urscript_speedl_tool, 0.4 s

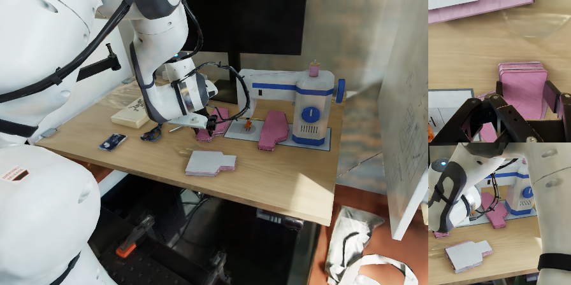R -103 581 839, 10 96 25, -94 0 35, 53. Camera 610, -7 60 80, 99 11 0

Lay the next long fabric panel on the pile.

speedl(in_tool([0.000, 0.000, 0.000, 0.00, 0.00, 0.00]), a=5)
rq_move(137)
